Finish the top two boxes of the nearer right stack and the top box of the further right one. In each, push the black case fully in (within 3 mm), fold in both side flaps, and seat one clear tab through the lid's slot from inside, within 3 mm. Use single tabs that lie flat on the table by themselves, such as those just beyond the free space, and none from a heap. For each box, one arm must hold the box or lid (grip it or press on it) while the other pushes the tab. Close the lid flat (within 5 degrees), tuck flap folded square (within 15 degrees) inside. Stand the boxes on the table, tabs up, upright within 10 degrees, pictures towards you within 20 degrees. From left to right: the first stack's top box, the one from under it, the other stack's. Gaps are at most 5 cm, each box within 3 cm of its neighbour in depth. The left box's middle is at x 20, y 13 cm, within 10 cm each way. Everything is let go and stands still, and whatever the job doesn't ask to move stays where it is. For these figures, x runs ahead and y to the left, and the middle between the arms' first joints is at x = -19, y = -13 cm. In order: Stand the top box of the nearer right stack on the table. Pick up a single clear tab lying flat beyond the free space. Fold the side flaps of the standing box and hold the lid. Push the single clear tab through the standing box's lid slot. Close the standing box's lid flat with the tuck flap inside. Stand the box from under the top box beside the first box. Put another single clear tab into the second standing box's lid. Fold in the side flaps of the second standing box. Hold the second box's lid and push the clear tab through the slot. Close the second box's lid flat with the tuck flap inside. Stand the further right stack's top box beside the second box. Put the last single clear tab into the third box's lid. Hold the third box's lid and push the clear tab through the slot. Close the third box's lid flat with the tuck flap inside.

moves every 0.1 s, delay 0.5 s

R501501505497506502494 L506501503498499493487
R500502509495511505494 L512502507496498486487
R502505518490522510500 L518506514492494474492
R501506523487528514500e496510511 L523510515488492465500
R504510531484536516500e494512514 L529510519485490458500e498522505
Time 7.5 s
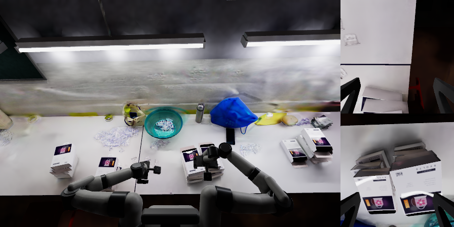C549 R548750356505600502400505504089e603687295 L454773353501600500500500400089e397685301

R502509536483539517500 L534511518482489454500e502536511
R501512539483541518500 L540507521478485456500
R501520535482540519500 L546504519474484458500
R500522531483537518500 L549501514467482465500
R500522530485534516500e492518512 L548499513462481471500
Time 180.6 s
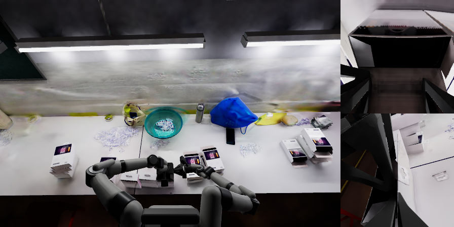C549 R494781363402519493500535594002e591728303 L487779361501598518400501499061e413685322

R501502499 L499499498
R500502499 L499499498
R500502499 L499499498
R501502499 L500500498
R501502499 L500500498
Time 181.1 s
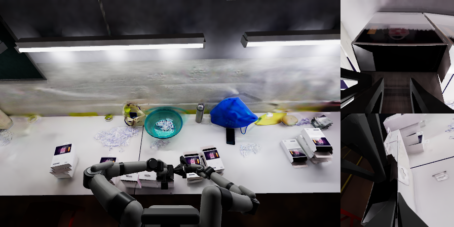C549 R494781363402519493499535594002e591728303 L487779360501598519400502499030e412684321

R501502499 L500502504
R500502499 L500503510
R500502499 L500505513
R501502499 L502504512
R501502499 L502502512
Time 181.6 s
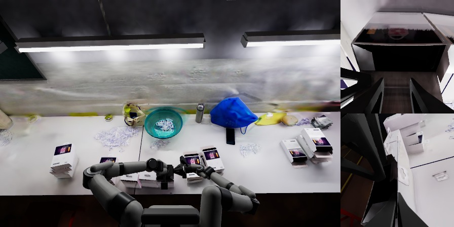C549 R494781363402519493499535594002e591728303 L486779359501598519400502499031e412684321

R501502499 L501500512
R500502499 L501500509
R500502499 L501499509
R500502498 L501499508
R500502498 L501499508
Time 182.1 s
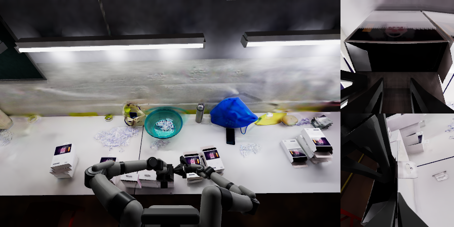C549 R494781363402519493500535594002e590728303 L486781362501598518400501500031e413685322

R500502498 L501499508
R500502498 L501499508
R501502498 L501499508
R501502498 L501499508
R500502498 L498496498505499500500
R500502498 L496493487508499500500
R500502498 L483491482511500499500
R501502499 L469493485511500500500
R501502498510500499498 L462503495510498500500
R500502497520500499498 L468511500509498500500
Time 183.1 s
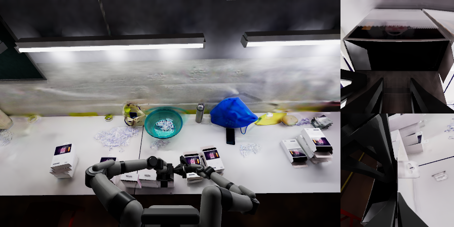C549 R494781364402519493500535594002e590728303 L486781362500598520400501500031e412685320

R501502496524501499498 L493514501505499500500
R502502497524501500498 L515514499
R502502498514501500498 L529508502
R502502499503501499498 L528504503
R502502500 L520484501496500500500
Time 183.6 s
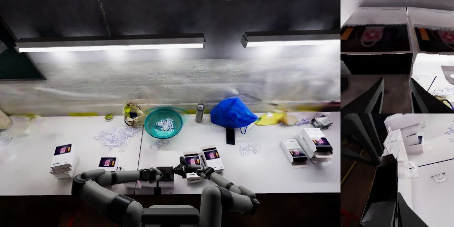C549 R494781363402520494498521598002e591729302 L474780357501593537400500500031e406681312

R502502500 L512466499492499500500
R502502500 L510454505490500500500
R502502500 L510455508489500500500
R502502500 L505474520493500500500e509486508
R502502500 L498492533e511495512
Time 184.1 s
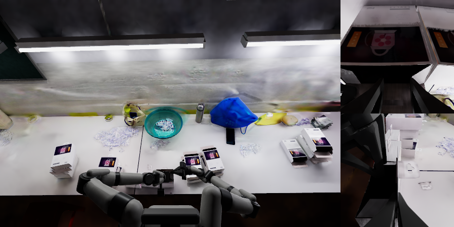C549 R494781362402520499499501600002e591730300 L483782355501594535400501500031e408684315

R502502500 L498507530
R502502500 L504511521
R502502500 L504514505
R502502500 L503514495
R502502500 L503508486
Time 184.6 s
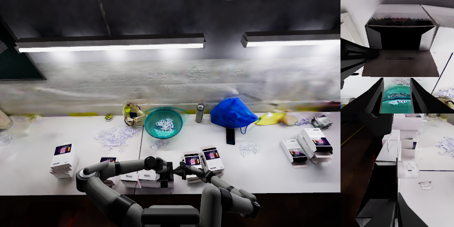C549 R494781362402520499499501600002e591730300 L485766363500597523400500498031e410677317

R502502500 L504504481
R502502500 L503501485
R502502500 L498503492
R502502500 L499504498
R502502500 L501506499
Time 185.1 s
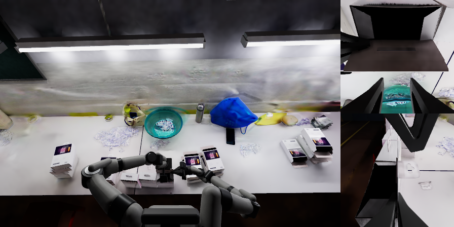C549 R494781362402520499499501600002e591730300 L486771366500597523400501499031e412680320

R502502500 L501507502
R502502500 L501508502
R502502500 L501506503
R502502500 L501503502
R502502500 L501502502
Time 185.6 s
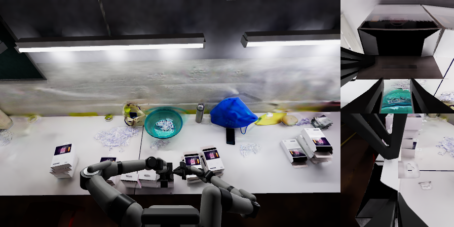C549 R494781362402520499499501600002e591730300 L486772361501597523400501499031e411680319

R502502500 L501502502
R502502500 L501502502
R502502500 L501502502
R502502500
R502502500
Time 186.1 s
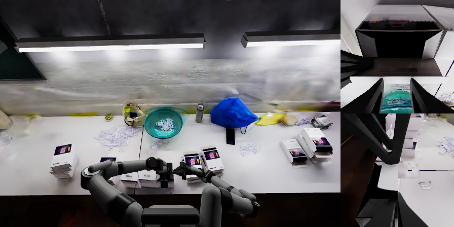C549 R494781362402520499499501600002e591730300 L486773361501597522400501499031e412681319

R502502500
R502502500
R502502500
R502502500
R503499500500501499532 L500496499497500500500
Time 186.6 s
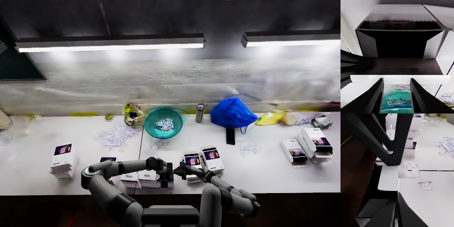C549 R494781362402520499499501600002e591730300 L486774361501597522400501499031e412681320

R503497500500501499532 L500492498494500500500
R511494502501501500540 L499493503489501501533
R516488505502501501531 L499496508485501501533
R527487506502501501520 L499500518487500501521
R533486506502500501507 L500504520490501500500
R530487505 L501510503494502500500
R524489505 L502514488497501500500
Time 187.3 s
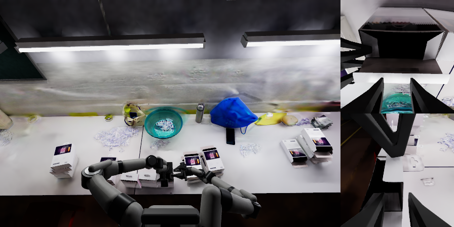C549 R495783360403522499499503600039e592729299 L487773361502599514400502499043e413682321

R513491504 L503511474
R506493506 L502505472
R502494505 L500503474
R501493505 L498506479
R501493505 L499510485
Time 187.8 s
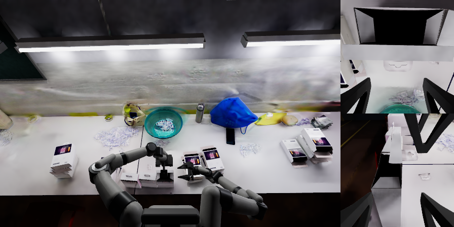C549 R507779360402521498499503600059e596724297 L486775367501600501400501498063e417685326

R501493505 L500513489
R501494505 L500513494
R501497503 L501512494
R500498501 L501510498
L500511499
